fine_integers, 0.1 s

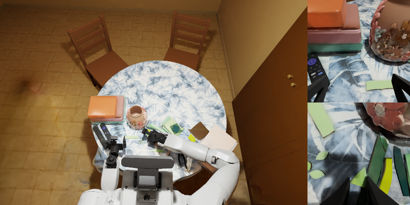R 492 24 17, 35 46 -82, 89 -43 14, 23. L 440 244 126, 92 -1 -40, 0 -100 1, 89. Camera 26 -16 1401, 49 1 -87, 3 -100 1
49222,2414,1685,-23560,-15431,-8434,2317,43962,24394,12640,26207,82,17137,8878

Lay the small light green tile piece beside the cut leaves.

48690,2746,3880,-23591,-15403,-8240,1777,43861,24294,12439,26207,82,17137,8878
